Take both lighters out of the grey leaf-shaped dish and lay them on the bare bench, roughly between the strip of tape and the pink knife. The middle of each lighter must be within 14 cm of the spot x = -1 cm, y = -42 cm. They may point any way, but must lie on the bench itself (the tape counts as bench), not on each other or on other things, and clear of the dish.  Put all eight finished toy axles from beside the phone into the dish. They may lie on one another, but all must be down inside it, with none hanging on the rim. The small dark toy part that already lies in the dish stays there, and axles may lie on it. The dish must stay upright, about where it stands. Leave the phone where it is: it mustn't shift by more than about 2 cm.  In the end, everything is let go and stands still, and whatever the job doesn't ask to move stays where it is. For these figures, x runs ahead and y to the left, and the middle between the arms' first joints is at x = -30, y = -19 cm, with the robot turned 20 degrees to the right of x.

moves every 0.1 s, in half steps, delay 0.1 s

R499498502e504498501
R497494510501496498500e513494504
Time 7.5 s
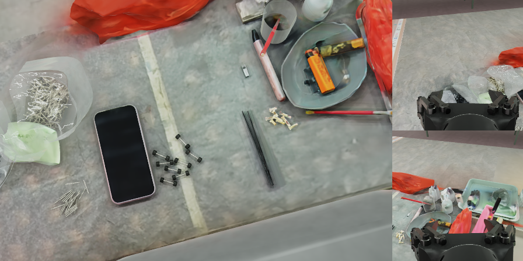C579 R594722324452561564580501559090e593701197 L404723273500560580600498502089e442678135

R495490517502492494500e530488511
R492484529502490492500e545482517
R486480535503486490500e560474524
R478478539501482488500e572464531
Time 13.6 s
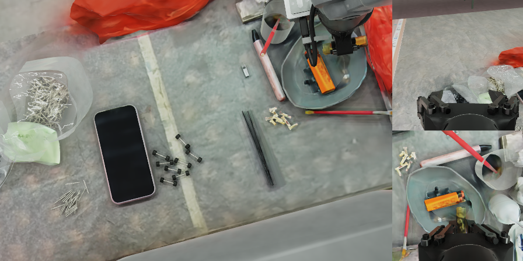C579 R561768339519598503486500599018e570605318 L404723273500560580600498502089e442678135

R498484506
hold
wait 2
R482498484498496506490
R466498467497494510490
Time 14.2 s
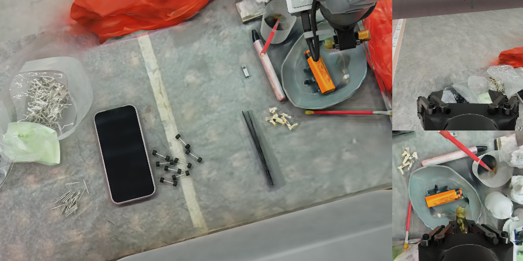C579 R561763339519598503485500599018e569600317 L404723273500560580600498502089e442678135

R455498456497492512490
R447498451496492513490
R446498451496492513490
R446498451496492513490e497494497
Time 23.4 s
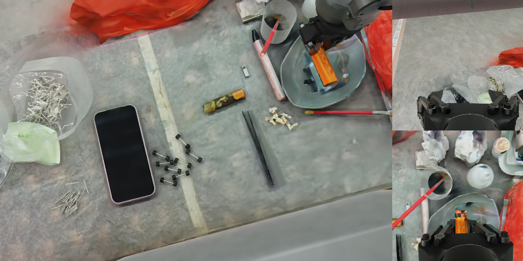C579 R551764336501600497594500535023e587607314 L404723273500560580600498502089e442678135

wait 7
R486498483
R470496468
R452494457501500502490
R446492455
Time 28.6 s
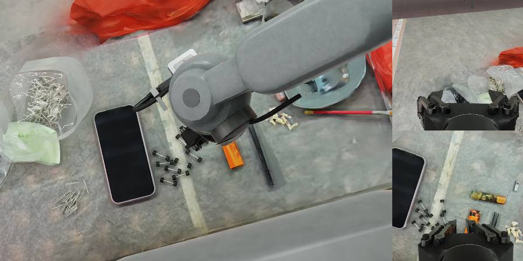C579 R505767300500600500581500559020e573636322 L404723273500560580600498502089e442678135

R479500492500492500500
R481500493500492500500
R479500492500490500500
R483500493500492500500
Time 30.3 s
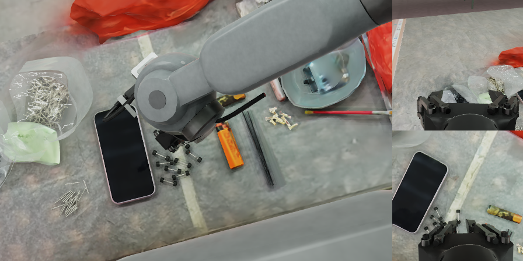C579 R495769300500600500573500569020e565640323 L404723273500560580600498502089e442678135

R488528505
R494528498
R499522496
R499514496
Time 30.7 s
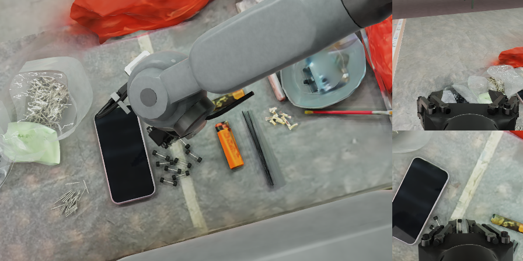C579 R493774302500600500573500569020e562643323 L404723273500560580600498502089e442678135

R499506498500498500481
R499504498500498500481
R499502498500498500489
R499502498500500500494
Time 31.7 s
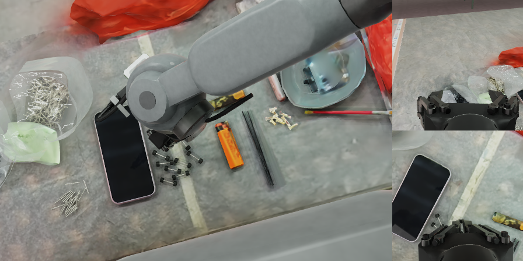C579 R493772301501600499572500569007e562643323 L404723273500560580600498502089e442678135

R496464505
R499484504
R499496502
hold
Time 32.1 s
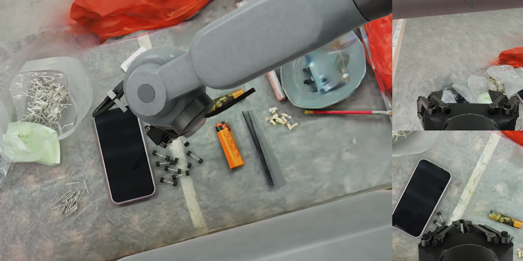C579 R492767301500600500572500569007e564639323 L404723273500560580600498502089e442678135

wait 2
R522496509
R544496515
R563498520
R571498523
R572498525
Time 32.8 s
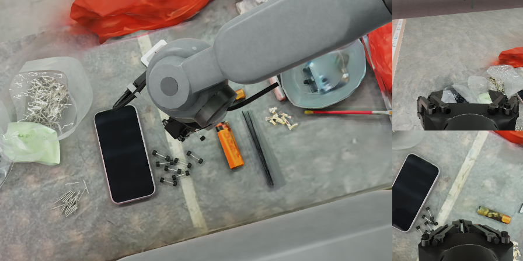C579 R501766304500600500572500570007e571636322 L404723273500560580600498502089e442678135

R572498525e554462486
R572498525e548458485
R573496527
R571496529
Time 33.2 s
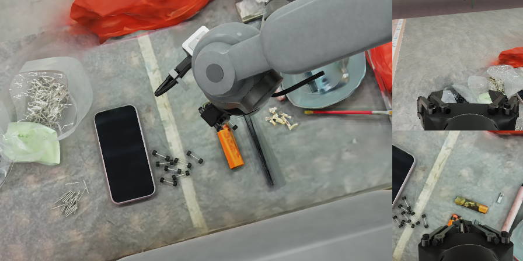C579 R514766309500600500572500570007e582631320 L404723273500560580600498502089e442678135

R569498528
R568498532e537460481
R567498534e528454483
R566498544
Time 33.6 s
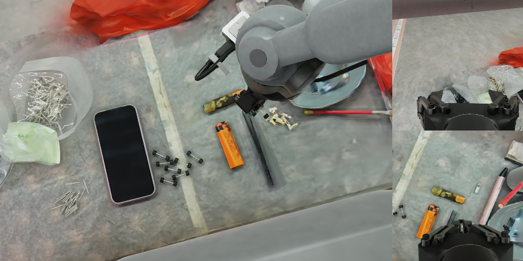C579 R527766314500600499572501570007e592626316 L404723273500560580600498502089e442678135

R564500544
R563502541e519466485
R562502543e505458489
R562500551
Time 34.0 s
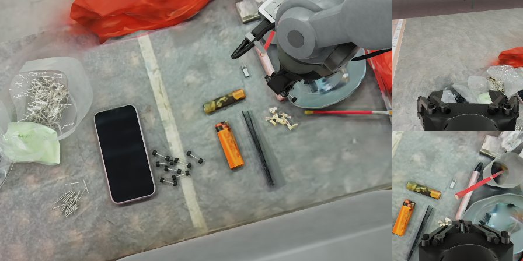C579 R539766321500600499572501569007e597620312 L404723273500560580600498502089e442678135

R557500554
R558502550e495468494
R559502548e483462501
R539498536
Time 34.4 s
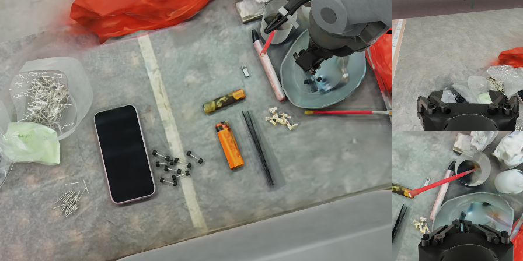C579 R550767330499600499572501569007e598615311 L404723273500560580600498502089e442678135

R530504532
R526512524e474486511
R532514526e465484513
R525508520
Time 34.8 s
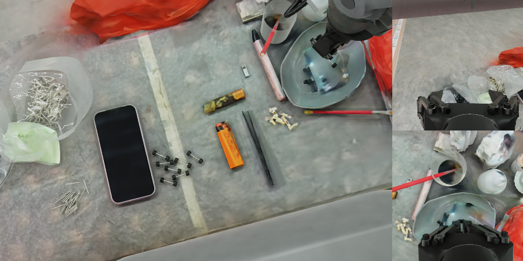C579 R556768336500600499572501569007e594612312 L404723273500560580600498502089e442678135

R513510514
R507516506e471500513
R504520501e466500515
R506516502
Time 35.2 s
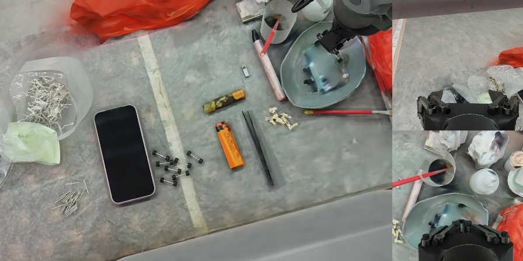C579 R558770338500600500572500569007e590611313 L404723273500560580600498502089e442678135

R504514501
R504514501
R502512501e478502510
R501512502e474500509
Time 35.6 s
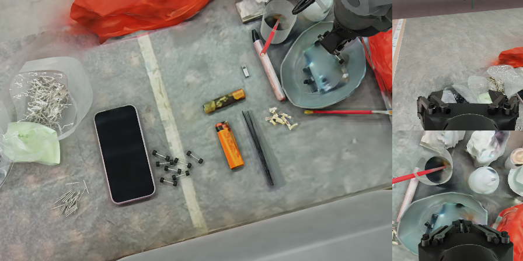C579 R559773339500600500572500569007e587612315 L404723273500560580600498502089e442678135

R502508501
R502506499500498500514
R501504498500500500510
R501504498500500500507
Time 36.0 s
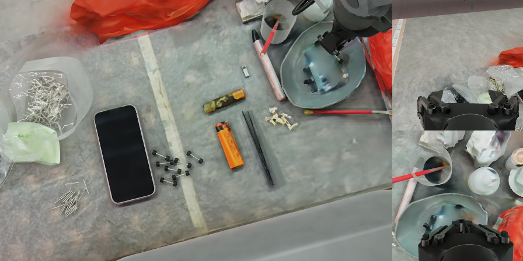C579 R559774339500600500572500569012e585612316 L404723273500560580600498502089e442678135

hold
Re491498504
Re491496504
hold
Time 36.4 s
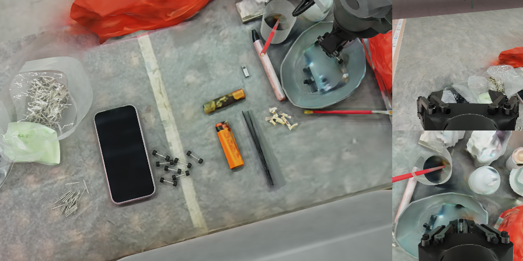C579 R559774339500600500572500569016e584612316 L404723273500560580600498502089e442678135

hold
hold
R495476496500498500500
R490452493500496500500
R469456477500494500500
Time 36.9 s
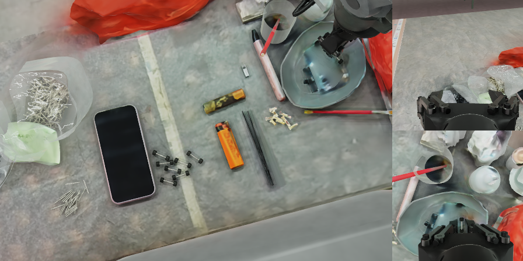C579 R559773338500600500572500570016e584611316 L404723273500560580600498502089e442678135

R454472464500494500500
R442486448499492502500
R439492451499492502500e462488508
R440494447498494499500e457492511
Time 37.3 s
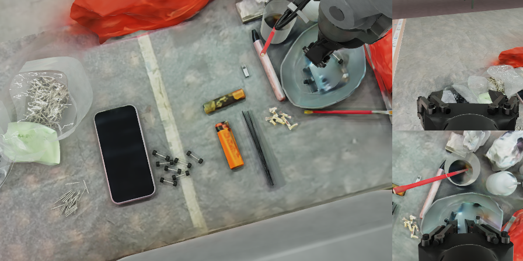C579 R552767332500600500569500572016e583605315 L404723273500560580600498502089e442678135

R442496450501492498500
R440498447500492500500
R441498443498492501500
R440498447498492501500
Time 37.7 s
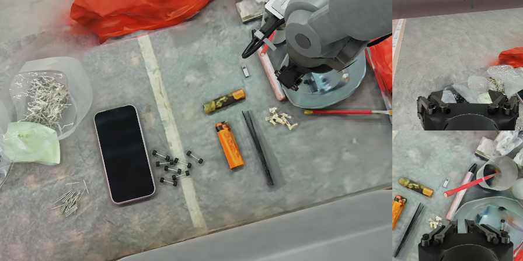C579 R541766323501600500566499575016e575605317 L404723273500560580600498502089e442678135

R442500448500492500500
R443502446500492500500
R442502442498492499500
R441502445498492499500
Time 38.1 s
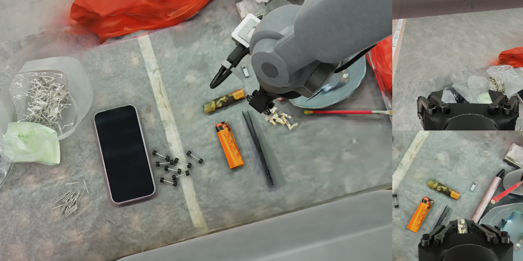C579 R528766313500600500563499578016e567607319 L404723273500560580600498502089e442678135

R441502445498492501500
R443504446498492501500
R445506446500494500500
R446506449500494500500
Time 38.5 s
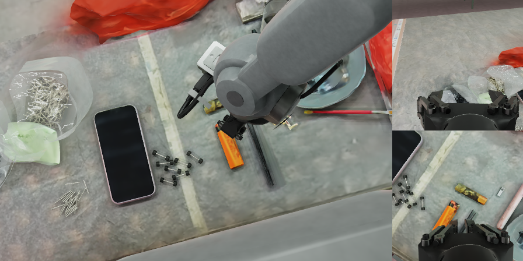C579 R517766303500600500560500580016e559610321 L404723273500560580600498502089e442678135

R453504453498492499500e481536509
R463504464498494499500e496536507
R478502475
R485502481
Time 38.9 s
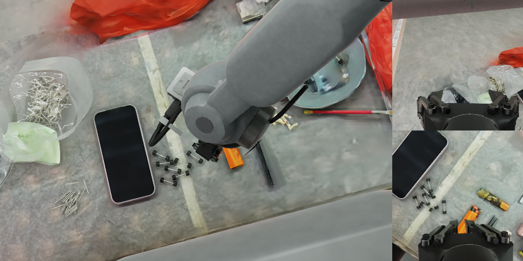C579 R509767296500600500557500582016e554615322 L404723273500560580600498502089e442678135

R484502483500498500500
R482502482e507528504
R485502485e515530504
R488502484
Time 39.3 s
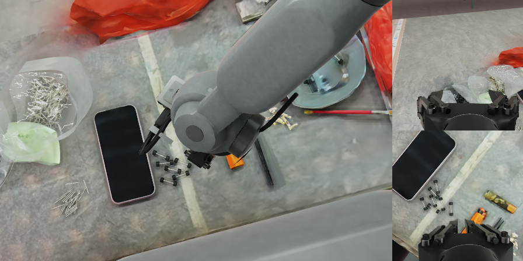C579 R506767294500600500556500583016e553618323 L404723273500560580600498502089e442678135

R491502487498498499500
R492500491
R492500491e512522503
R492502491e516526503
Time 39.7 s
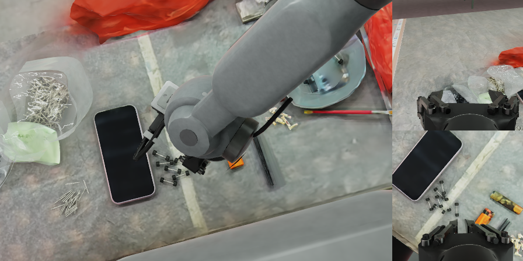C579 R504767292500600499556501583016e553621323 L404723273500560580600498502089e442678135

R495502490
R497500495
hold
hold
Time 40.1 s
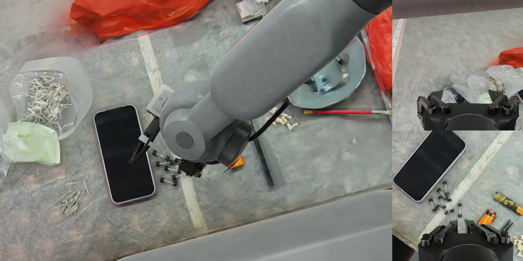C579 R503767291500600499555500583016e555624324 L404723273500560580600498502089e442678135

hold
R501516498
R498532499
R498538499
R499536498e506544502
R501526498e512540501
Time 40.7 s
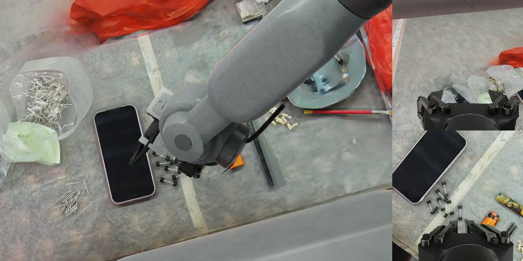C579 R502772291500600500555500583016e554628324 L404723273500560580600498502089e442678135

R501518496
R500508500500500500484
R499504502502500501484
R499500502502500501491
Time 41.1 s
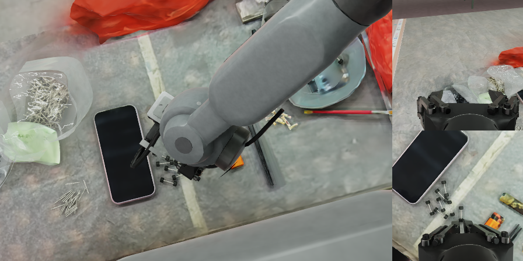C579 R502775290500600499555500583008e555633324 L404723273500560580600498502089e442678135

R500500500500500500494
R500500500500500500494
R500500500500500500494
R500486500
R500472500
R498456501
